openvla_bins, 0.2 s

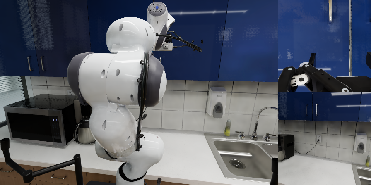R 117 -293 940, 14 9 99, -99 -4 14, 87. Camera 759, 0 -97 -26

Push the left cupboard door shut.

done
